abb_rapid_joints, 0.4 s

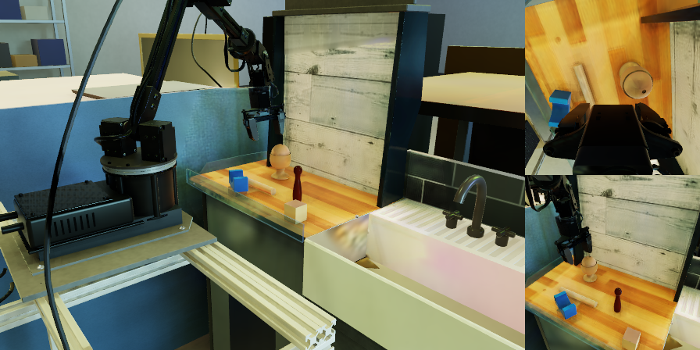R joints 31 36 -11 -7 67 -46, 359 192 113, 5 -13 -99, 98 -18 7, 55. Camera -203 -542 324, 57 76 -32, 80 -60 0
MoveAbsJ [31.5,35.7,-11.3,-6.9,66.8,-45.8], vmax, fine, tool0;
g_MoveTo 55.0;

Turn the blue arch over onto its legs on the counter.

MoveAbsJ [37.1,37.4,-8.2,-11.1,78.4,-31.0], vmax, fine, tool0;
g_MoveTo 55.6;
